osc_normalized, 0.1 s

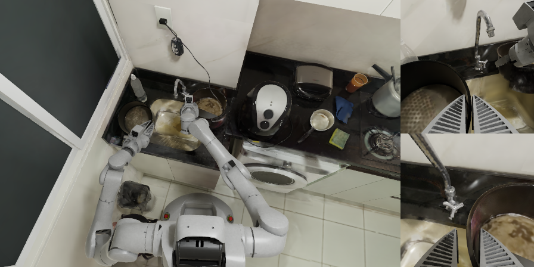R 730 80 68, 72 2 -69, 2 -100 0, 34. L 547 278 160, 84 -25 -49, -34 -93 -12, 9. Camera 16 9 1289, 40 0 -92, 4 -100 1

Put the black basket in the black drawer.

[-0.003, 0.002, 0.007, 0.000, 0.000, 0.000, 0.42, 0.003, 0.002, 0.007, 0.001, -0.005, 0.001, 1.00]
